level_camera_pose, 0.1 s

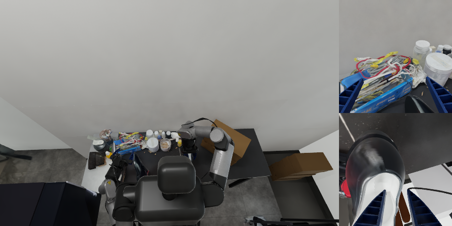R 178 1193 368, 21 90 -39, 97 -25 -4, 34. L -318 1157 412, 24 26 93, 97 0 -25, 102. Camera 1352, 1 84 55, 100 -1 0
R545798342521590461597475496034 L420789353524526593597500475102

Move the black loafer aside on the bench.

R545800341522590461597475496034
